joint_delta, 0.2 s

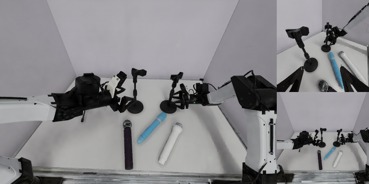R joints 4 130 69 21 -75 -36, 441 -206 74, 13 98 -17, -99 14 4, 69. L joints -48 82 51 13 4 1, 299 55 236, 59 -74 -33, -79 -62 0, 89. Camera -90 6 592, 76 0 -65, 2 -100 1

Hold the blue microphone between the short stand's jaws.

R451429519245505333501 L500500500500500500499
